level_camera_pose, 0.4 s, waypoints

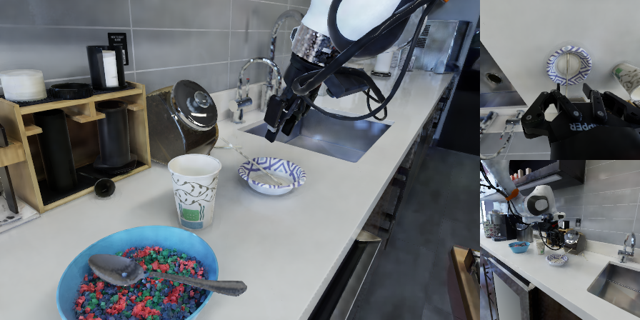R 94 214 621, -24 95 21, -65 0 -76, 59. Camera 337, 2 41 91, 100 -6 0
R523553405476595521435500424059

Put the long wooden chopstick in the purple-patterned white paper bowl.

R523553405476595521435500424060
